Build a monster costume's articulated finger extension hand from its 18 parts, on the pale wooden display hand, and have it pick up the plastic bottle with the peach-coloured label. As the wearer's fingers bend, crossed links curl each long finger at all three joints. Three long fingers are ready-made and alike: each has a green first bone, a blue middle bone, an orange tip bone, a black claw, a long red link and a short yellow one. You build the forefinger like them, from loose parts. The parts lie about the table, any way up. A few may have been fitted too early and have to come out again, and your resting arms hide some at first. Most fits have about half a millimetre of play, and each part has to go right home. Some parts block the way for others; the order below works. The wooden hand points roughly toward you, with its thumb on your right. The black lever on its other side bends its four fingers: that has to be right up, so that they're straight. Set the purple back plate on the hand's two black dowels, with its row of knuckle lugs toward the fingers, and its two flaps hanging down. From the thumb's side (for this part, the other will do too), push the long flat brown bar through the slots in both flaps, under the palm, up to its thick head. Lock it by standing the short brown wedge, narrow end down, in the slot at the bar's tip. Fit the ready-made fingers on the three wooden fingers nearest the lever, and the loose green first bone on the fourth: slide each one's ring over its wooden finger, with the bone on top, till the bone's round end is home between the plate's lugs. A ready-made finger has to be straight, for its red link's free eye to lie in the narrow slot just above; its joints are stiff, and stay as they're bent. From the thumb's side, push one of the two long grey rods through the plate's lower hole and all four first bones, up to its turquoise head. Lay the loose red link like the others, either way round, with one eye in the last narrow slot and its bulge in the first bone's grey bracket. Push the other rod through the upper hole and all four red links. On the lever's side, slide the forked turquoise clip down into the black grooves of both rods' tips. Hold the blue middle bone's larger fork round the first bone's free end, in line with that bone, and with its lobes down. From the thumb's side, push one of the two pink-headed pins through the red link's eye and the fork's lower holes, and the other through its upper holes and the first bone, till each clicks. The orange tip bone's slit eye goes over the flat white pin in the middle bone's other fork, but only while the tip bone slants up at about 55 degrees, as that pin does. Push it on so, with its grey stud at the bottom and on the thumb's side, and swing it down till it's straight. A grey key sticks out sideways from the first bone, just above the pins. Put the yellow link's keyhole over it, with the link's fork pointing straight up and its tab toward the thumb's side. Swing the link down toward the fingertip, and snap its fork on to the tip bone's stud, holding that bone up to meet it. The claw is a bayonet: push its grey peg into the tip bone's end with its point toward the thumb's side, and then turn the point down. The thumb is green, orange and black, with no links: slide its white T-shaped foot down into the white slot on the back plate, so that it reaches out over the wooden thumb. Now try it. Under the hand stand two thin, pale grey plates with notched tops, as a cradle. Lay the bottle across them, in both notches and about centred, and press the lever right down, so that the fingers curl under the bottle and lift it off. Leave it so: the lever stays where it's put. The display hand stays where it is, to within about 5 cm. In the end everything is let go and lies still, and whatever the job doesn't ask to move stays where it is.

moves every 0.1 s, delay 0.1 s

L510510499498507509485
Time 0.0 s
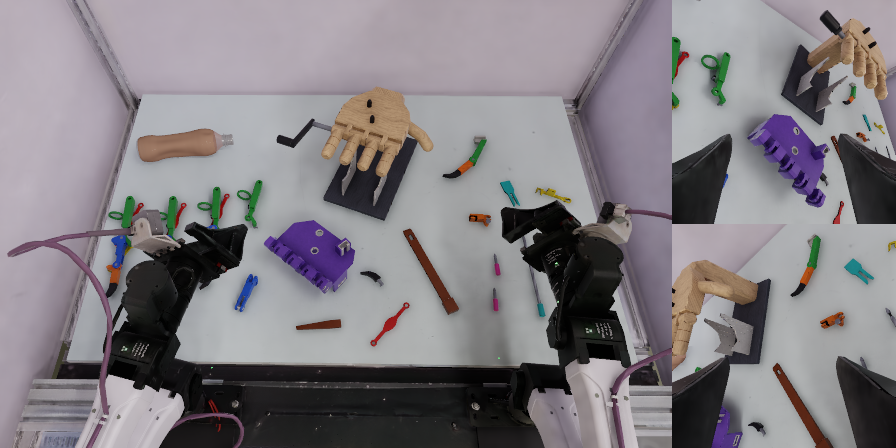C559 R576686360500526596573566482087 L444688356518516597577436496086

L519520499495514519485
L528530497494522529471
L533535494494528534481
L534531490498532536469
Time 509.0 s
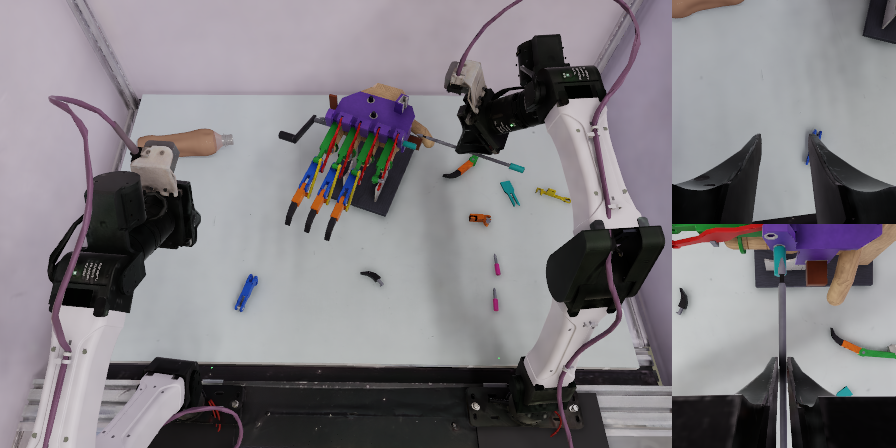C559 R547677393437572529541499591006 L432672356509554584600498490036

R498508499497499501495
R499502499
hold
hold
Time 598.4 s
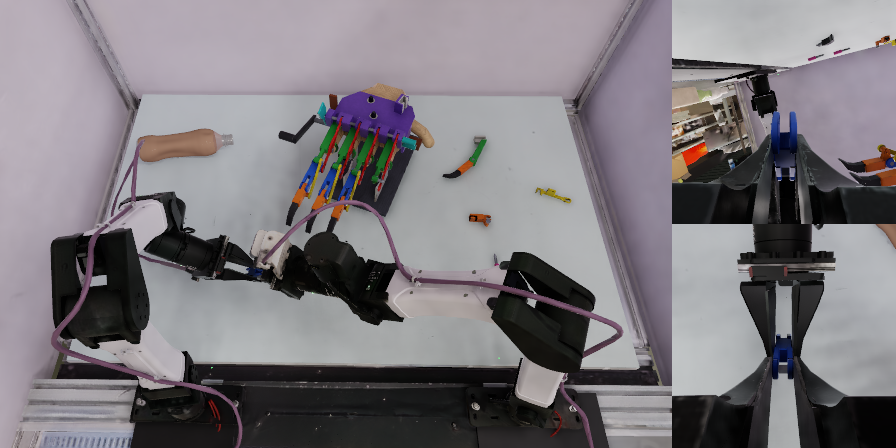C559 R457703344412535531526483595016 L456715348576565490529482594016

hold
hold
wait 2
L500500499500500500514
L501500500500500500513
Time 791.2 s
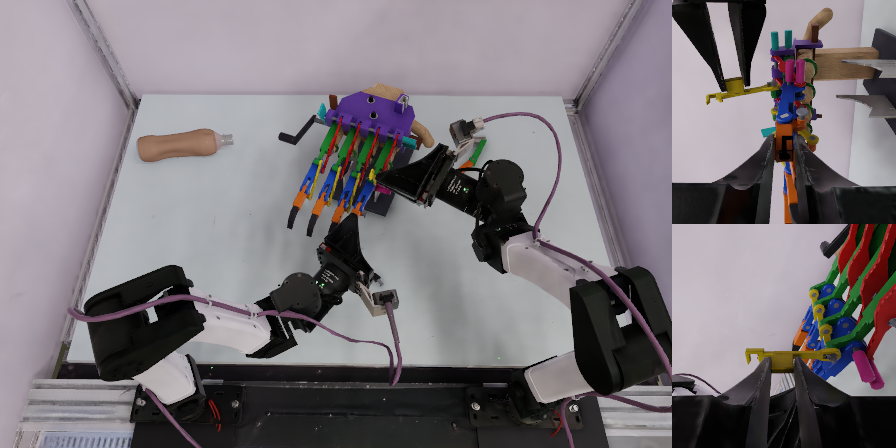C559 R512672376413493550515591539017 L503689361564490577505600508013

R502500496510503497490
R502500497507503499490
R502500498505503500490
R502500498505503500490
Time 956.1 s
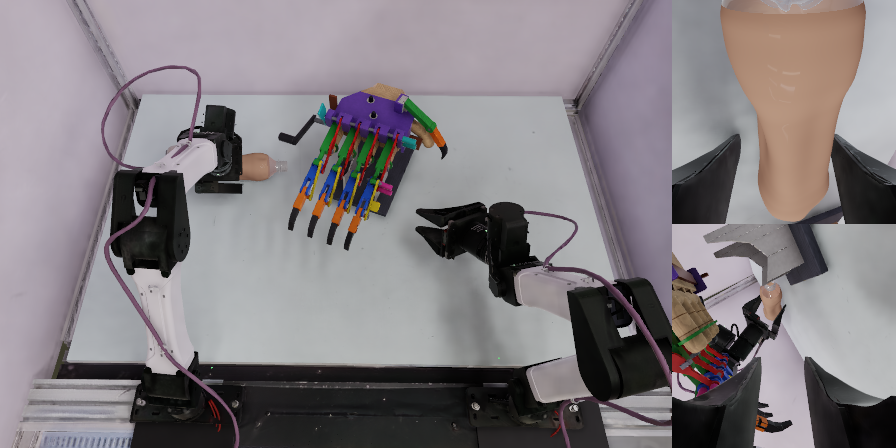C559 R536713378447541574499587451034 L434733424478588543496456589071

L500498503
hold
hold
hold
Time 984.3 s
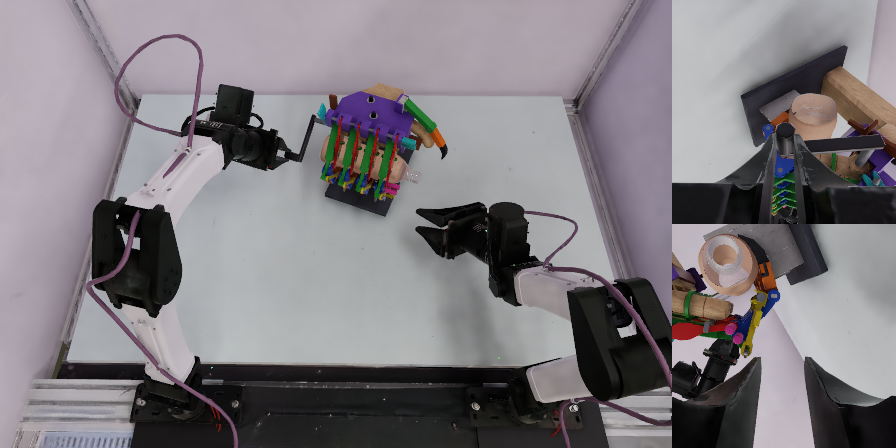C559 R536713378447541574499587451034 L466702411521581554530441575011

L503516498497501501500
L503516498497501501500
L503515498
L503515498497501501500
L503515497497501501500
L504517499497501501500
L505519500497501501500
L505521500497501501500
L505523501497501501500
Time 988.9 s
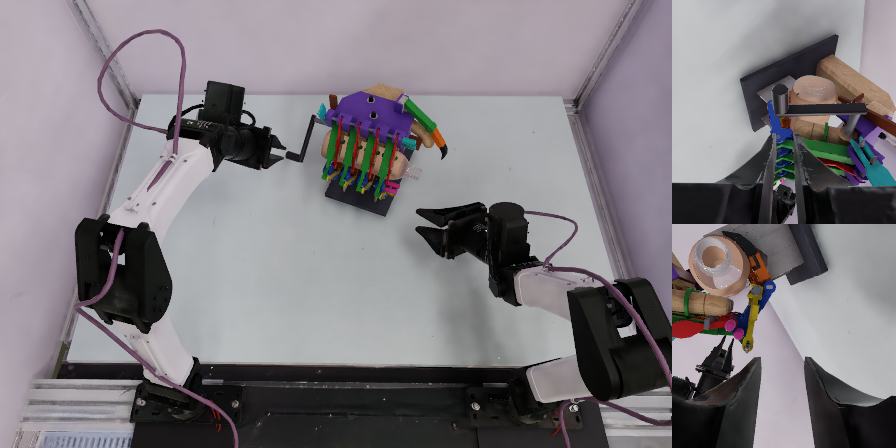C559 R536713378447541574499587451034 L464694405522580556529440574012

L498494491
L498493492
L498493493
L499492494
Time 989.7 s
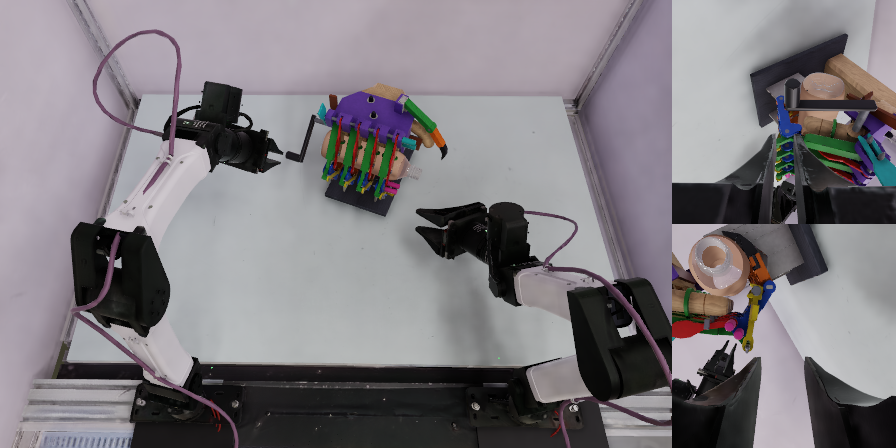C559 R536713378447541574499587451034 L463694402521582554529442576012

L501498502
L501499502
hold
hold
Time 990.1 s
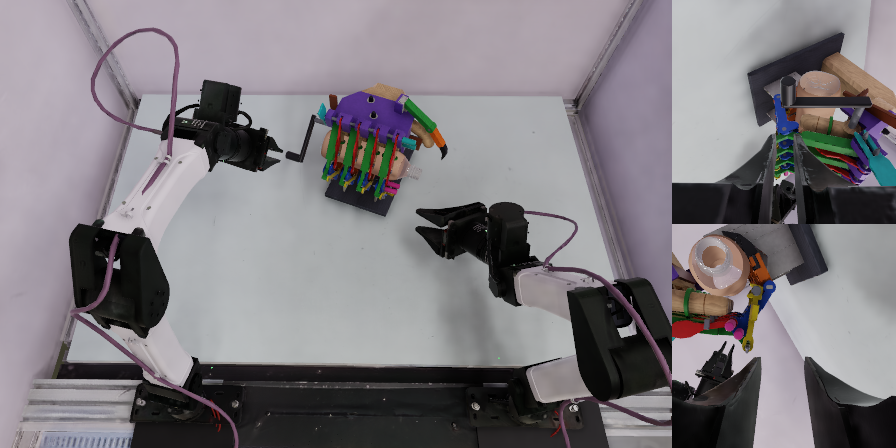C559 R536713378447541574499587451034 L463692403521581554530442576012

hold
L501502501
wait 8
R502499498500500500516 L500499499501500500516
R504497495500500500516 L499498498501500500516
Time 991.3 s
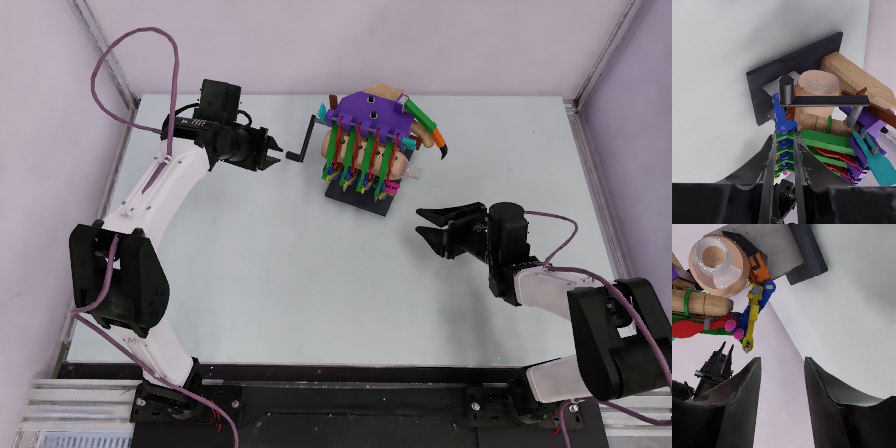C559 R536713378447541574499587451036 L463692403522581555530441575014

R506496493500500500528 L499496496501500500529
R507495490500500500518 L498494495501500500519
R508498487499500500528 L497492493501500500530
R509502486498500499517 L497490492501500500518
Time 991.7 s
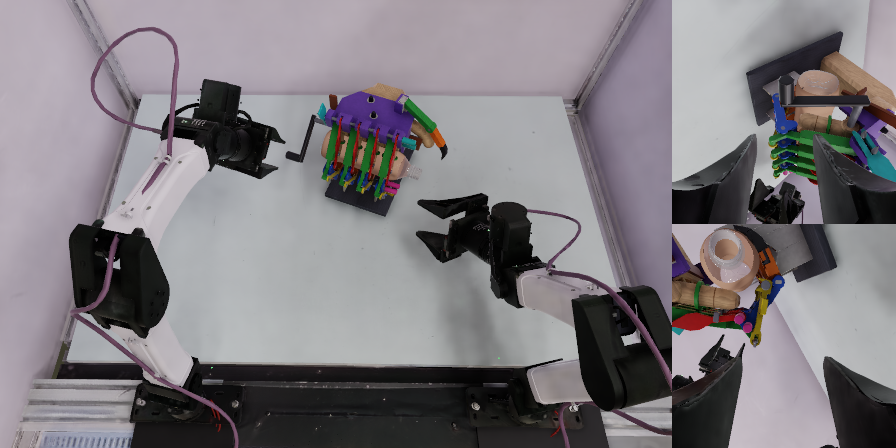C559 R536710378447538575499589454068 L463692403522581555530441575047

R509503485497500499514 L497489491501500500529
R508504486497499499500 L496488490500500500518
R507504487497499499500 L496489490500500500513
R506506489496499499500 L496489489500500500506
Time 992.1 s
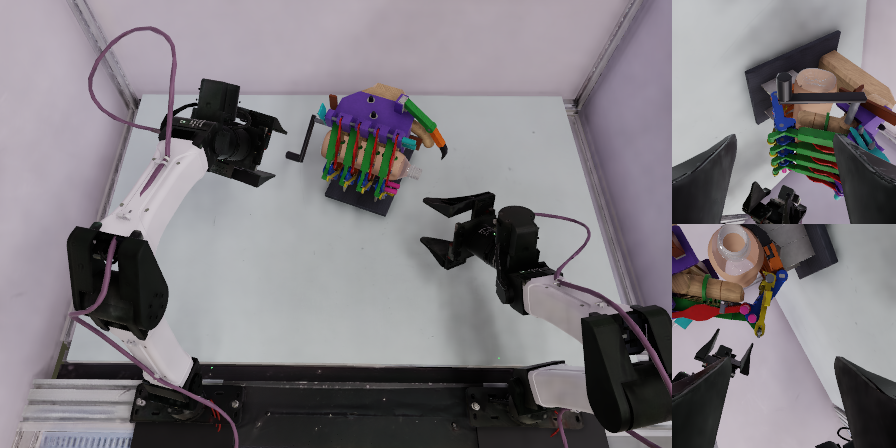C559 R538708375447538576498589454083 L463691402522581555529441575078

R504508491496499499500 L496486489500500500505
R503509492496499499500 L496484488
R503509493497499499500 L496485489
R503508494 L496488491
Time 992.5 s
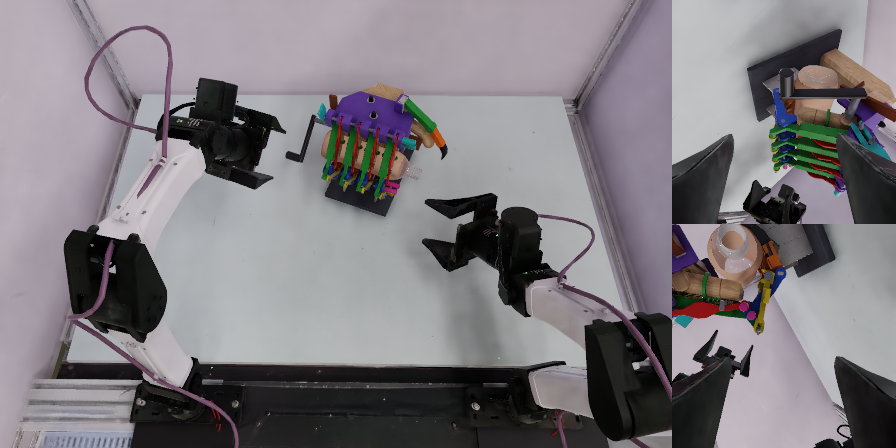C559 R539708374447539576498589454084 L463689401522581555529441575083

R503507494 L497491492
R502506495 L498492493
R501503497 L498492493
L498492494
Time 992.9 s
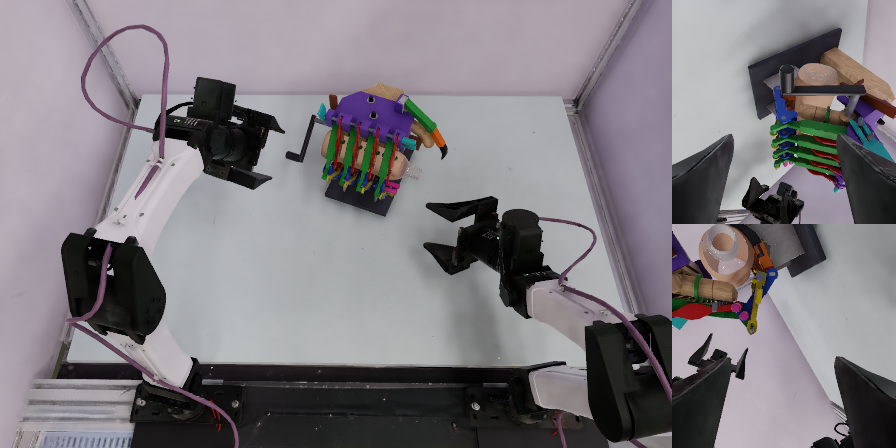C559 R539710373447540575499588452084 L462688400522581554529442576083

L499494496
L499498499
hold
L500503501
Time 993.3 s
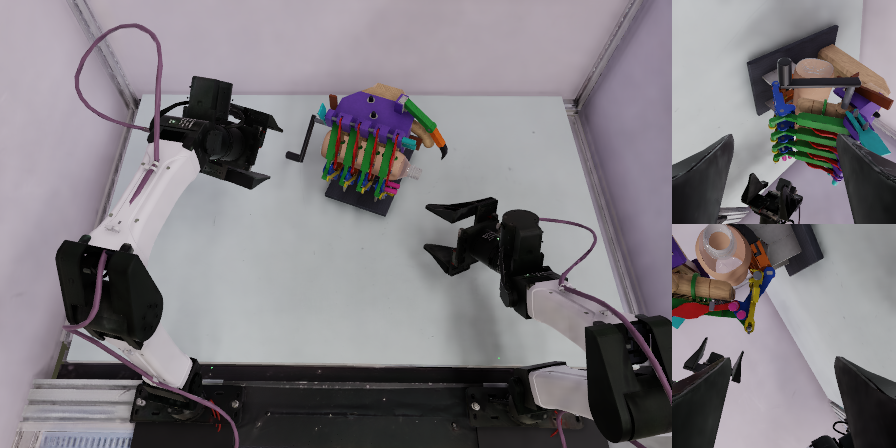C559 R539710372447541574499587451084 L462686399522580555529441575083

L500503501
L501503501
L501503501
L501503501
L500503501
L500503501
L501503501
L501502501
L500502501
L500502501
L500502501
L500502501
L501502501
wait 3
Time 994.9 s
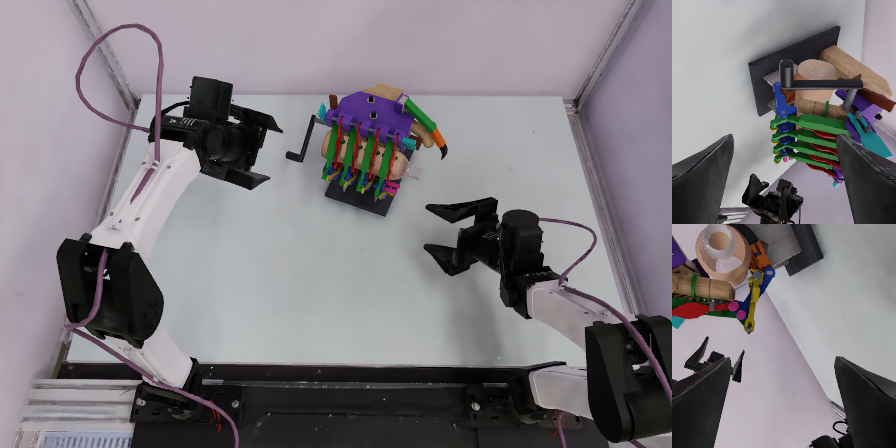C559 R539710372447541574499587451084 L462687399522581555529441575083

hold
hold
hold
hold
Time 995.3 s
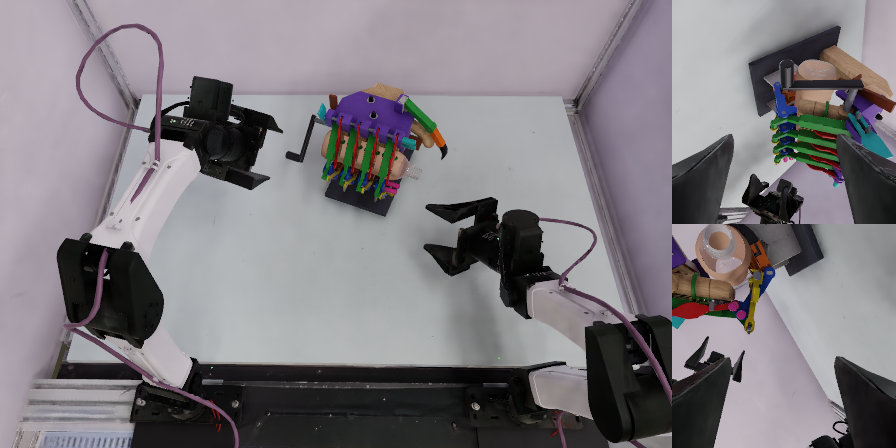C559 R539710372447541574499587451084 L462687399522581555529441575083

hold
hold
hold
hold
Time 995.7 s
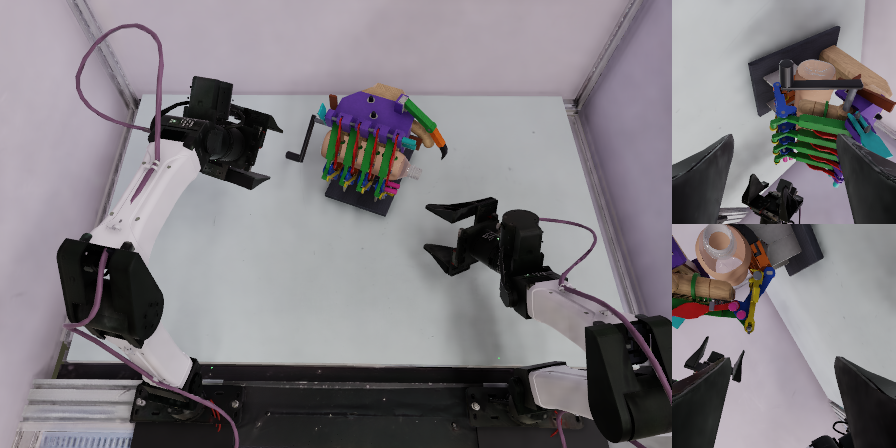C559 R539710372447541574499587451084 L462687399522581555529441575083

hold
hold
hold
hold
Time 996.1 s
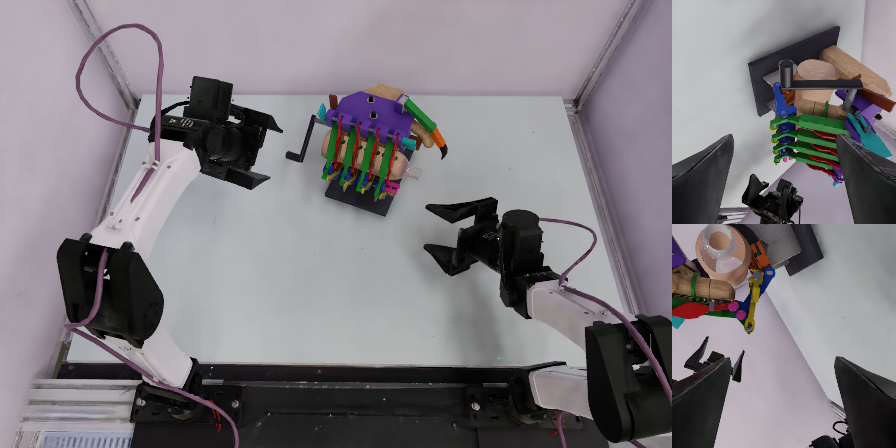C559 R539710372447541574499587451084 L462687399522581555529441575083

done
